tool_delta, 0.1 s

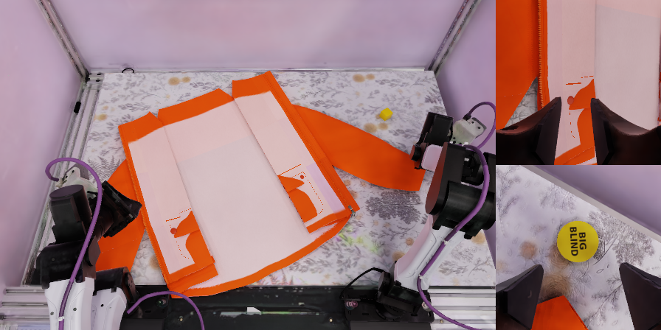R 523 930 549, 71 59 38, 50 -5 -86, 80. L -283 803 356, 8 63 78, 79 -51 33, 29. Camera 971, -1 86 50, 100 2 0

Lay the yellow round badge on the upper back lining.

R519499499500506504499 L517506503499508500501
